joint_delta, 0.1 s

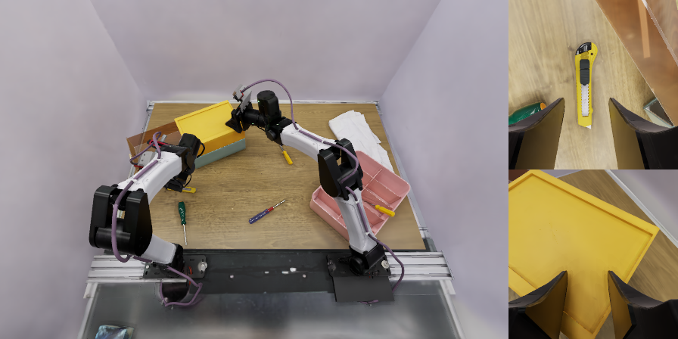R joints 34 136 110 12 -27 -8, 515 129 163, 46 86 -22, 88 -47 2, 43. L joints -11 88 56 -52 -40 -92, 287 335 83, 20 62 -76, 98 -16 13, 47. Camera -111 44 854, 50 -1 -87, -1 -100 0

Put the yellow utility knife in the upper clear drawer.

R502508490495503496501 L501502497509501502499
